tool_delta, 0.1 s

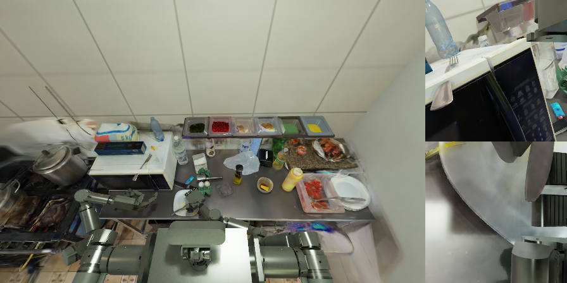R -186 1213 430, -11 99 -8, 14 -7 -99, 11, tips -60 -80 125, -61 -97 121, -35 -109 117, -6 -90 64. L -491 994 430, -1 36 93, 100 1 0, 129, tips -62 47 147, -95 192 126, -73 218 120, -11 105 32. Camera 1267, -2 77 64, 100 3 0

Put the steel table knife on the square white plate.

R501498510500500500499t500500500i500500500r500500500 L500500500500500500501
